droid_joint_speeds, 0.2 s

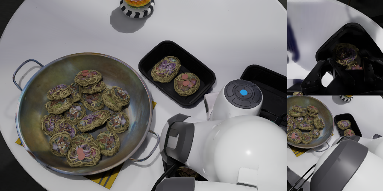R joints -43 26 -1 -131 2 157 -68, 375 -371 37, 0 0 -100, -39 92 0, 58. Camera 141 -13 1105, 40 -25 -88, -53 -85 0

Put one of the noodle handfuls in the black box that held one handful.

[0.00, 0.07, 0.00, 0.02, 0.00, 0.05, 0.00, 0.79]
